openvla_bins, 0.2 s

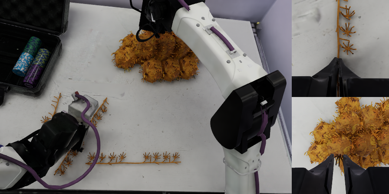R 17 -209 719, -4 -30 95, 99 14 8, 17. L -179 91 724, 29 -35 89, 89 45 -11, 3. Camera 717, 13 -47 -87

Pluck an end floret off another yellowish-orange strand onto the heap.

142 123 146 139 132 127 2 128 128 128 128 128 128 0
